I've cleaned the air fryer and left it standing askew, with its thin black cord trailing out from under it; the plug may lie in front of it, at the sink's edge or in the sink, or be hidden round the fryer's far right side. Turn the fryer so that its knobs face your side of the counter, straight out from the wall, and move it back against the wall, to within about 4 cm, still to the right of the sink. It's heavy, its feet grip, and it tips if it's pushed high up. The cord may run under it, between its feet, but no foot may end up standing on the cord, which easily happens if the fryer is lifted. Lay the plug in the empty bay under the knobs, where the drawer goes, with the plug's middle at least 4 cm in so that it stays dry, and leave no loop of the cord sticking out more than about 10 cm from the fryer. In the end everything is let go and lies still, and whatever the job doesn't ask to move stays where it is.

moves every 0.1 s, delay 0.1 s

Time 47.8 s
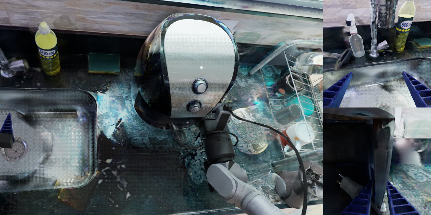C563 R593701354488509599599500512030e614647236 L434691318505528596600499495104e434683187

hold
hold
R501500497
R501499493
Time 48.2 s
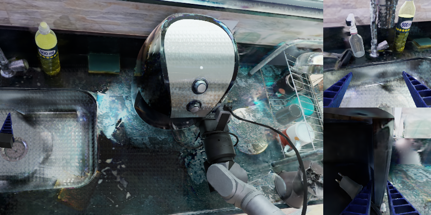C563 R593701354488509599599500512030e615647235 L434691318505528596600499495104e434683187

R502496485
R503494480499499500500
R504492472498498500507
R506489467497498500507
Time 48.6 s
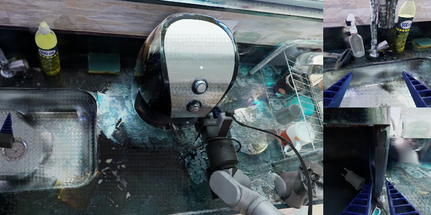C563 R594699346487510599599500513033e618640231 L434691318505528596600499495104e434683187

R506487460495498500509
R507485456494497499505
R507485453493497499507
R507484452493496499505
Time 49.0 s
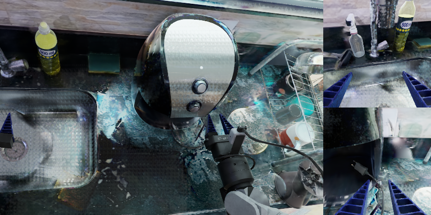C563 R598693329484518597599499517042e623621227 L434691318505528596600499495104e434683187

R506486457493496499500
R505490462494497499500
R503494472495498500500
R502497480496499500500
